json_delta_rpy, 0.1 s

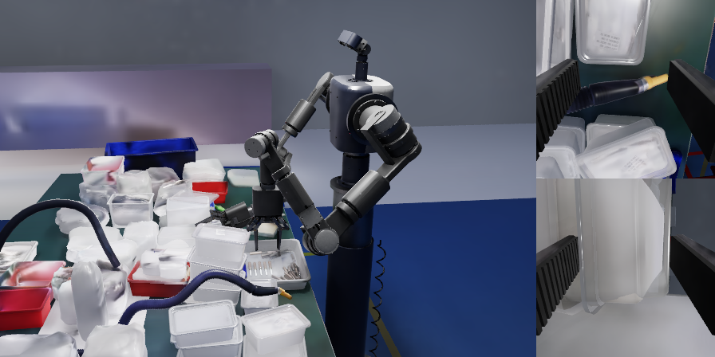R 592 82 137, 94 19 -30, 31 -2 95, 59. L 380 416 243, 1 1 -100, -100 1 -1, 59. Camera 523 1775 962, -10 -93 -34, -99 11 0

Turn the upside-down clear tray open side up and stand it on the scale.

{"right": {"grip": 0.68}, "left": {"position": {"x": 0.5, "y": 0.9, "z": -0.1}, "rotation": {"roll": 0.2, "pitch": 0.1, "yaw": 0.0}, "grip": 0.62}}
